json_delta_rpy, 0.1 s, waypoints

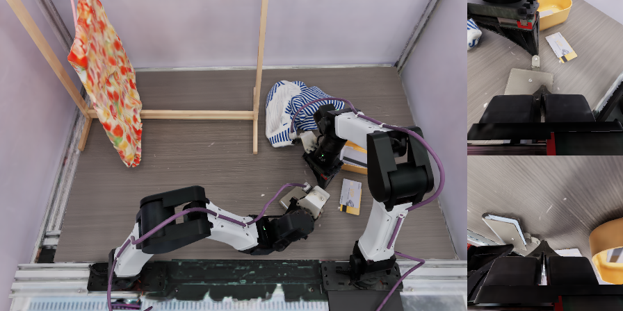R 260 -235 25, -14 18 -97, 60 -76 -23, 0. L 168 -187 39, 64 -63 -43, -69 -72 3, 0. Camera -172 0 960, 50 2 -87, 0 -100 -3

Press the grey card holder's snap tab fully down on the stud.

{"right": {"position": {"x": -15.4, "y": 16.1, "z": 9.3}, "rotation": {"roll": 2.0, "pitch": 1.5, "yaw": -0.2}}, "left": {"position": {"x": -0.4, "y": 8.0, "z": -9.6}, "rotation": {"roll": 2.8, "pitch": 1.2, "yaw": -0.2}}}
